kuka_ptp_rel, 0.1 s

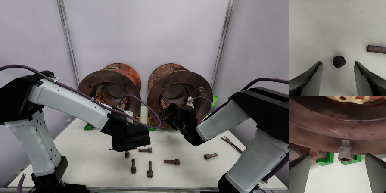R joints 33 83 24 51 17 44, 356 -111 143, 96 26 -11, 12 -74 -66, 74. L joints -76 87 53 -51 -56 -82, 183 85 93, 82 15 -55, 17 -98 -2, 44. Camera -238 -42 500, 93 8 -37, 9 -100 0

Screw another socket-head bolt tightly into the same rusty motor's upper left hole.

R: PTP_REL {A1 1.82, A2 -6.71, A3 -0.48, A4 -5.86, A5 0.04, A6 -8.61}
R: GRIP(74.3)
L: PTP_REL {A1 0.01, A2 -0.11, A3 -0.15, A4 0.17, A5 -0.10, A6 0.01}
L: GRIP(44.0)
